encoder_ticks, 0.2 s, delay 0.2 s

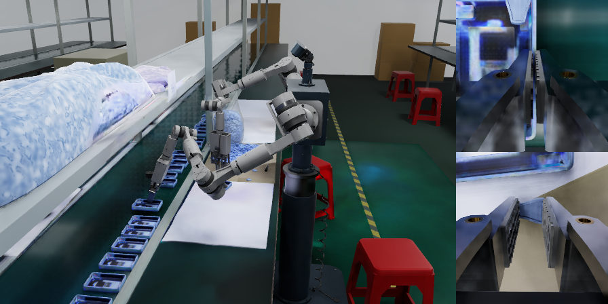R joints -25 85 33 -91 64 99 20, 331 -82 45, 0 -1 -100, 91 -41 0, 17. L joints 30 85 -48 -79 -34 94 -62, 580 220 37, 37 0 -93, 0 -100 0, 1. Camera 36 1767 831, 13 -93 -34, -99 -14 0
1767,3013,2419,1011,2780,3179,2279,17,2395,3018,1503,1149,1657,3115,1345,1

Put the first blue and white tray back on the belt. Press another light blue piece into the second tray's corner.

1793,3027,2430,1107,2782,3162,2139,16,2395,3018,1503,1149,1657,3115,1345,0
